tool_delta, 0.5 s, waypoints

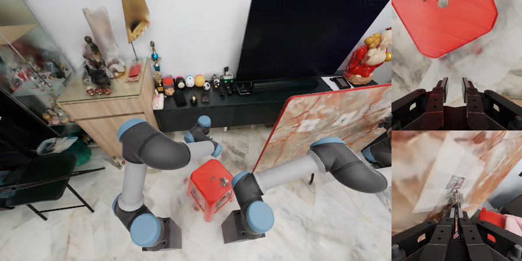R 1150 707 603, 64 26 72, 71 -56 -43, 3. L 33 969 605, 0 100 0, -99 0 -16, 22. Camera 1173, -2 79 62, 100 3 0

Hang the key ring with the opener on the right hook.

R498494504500500500498 L500500500500500500499
